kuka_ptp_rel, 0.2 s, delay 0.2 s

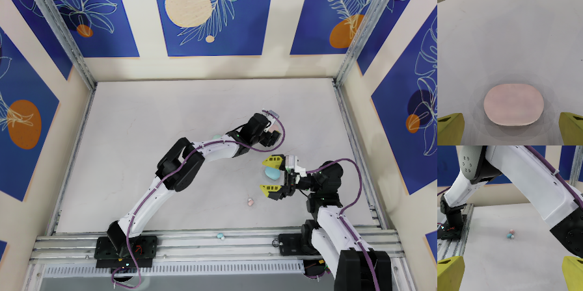R joints -2 47 6 42 -82 3, 170 -146 202, 18 98 0, 98 -18 0, 76. L joints -51 148 113 4 -7 -3, 451 -214 48, 64 -57 -51, -67 -74 -1, 71. Camera -179 -9 961, 52 0 -86, -2 -100 -1

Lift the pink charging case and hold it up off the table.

R: GRIP(75.9)
L: PTP_REL {A1 0.02, A2 1.19, A3 1.64, A4 -0.60, A5 0.26, A6 -0.20}
L: GRIP(71.1)
